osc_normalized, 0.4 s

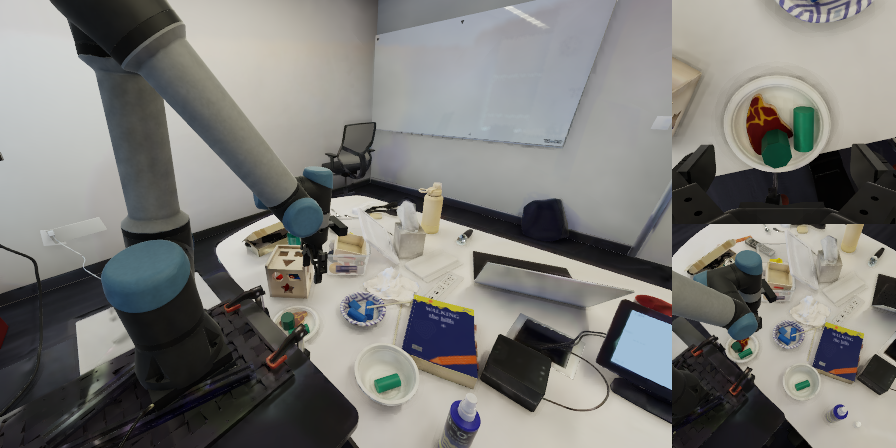R 355 22 198, -13 3 -99, -33 -94 1, 85. Camera -24 -466 663, 63 63 -45, 70 -71 -2

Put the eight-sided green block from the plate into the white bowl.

[-0.279, 0.118, -0.270, 0.027, 0.054, 0.153, -1.00]
